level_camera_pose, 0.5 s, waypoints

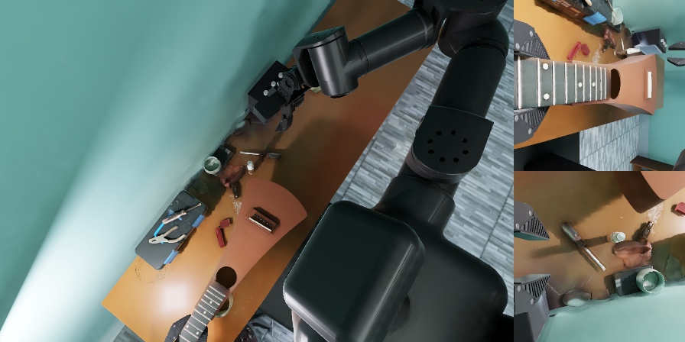R 52 845 338, -17 98 -10, -68 -4 74, 44. L -170 883 -254, 47 50 73, 84 0 -54, 51. Camera 1041, 0 98 21, 100 0 0
R513711335483598490432496574044 L458721186547550573584500446051

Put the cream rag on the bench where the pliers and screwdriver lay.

R523716345487599492431497572044 L458721186547550572584500445010
